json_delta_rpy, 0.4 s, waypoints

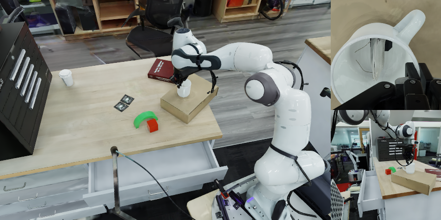R 677 138 170, -2 1 -100, -18 98 1, 6. Camera -189 577 1057, 61 -25 -75, -38 -93 0

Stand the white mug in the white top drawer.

{"arm": {"position": {"x": -2.8, "y": 3.5, "z": 25.2}, "rotation": {"roll": -0.4, "pitch": -1.4, "yaw": -1.0}, "grip": 0.00}}
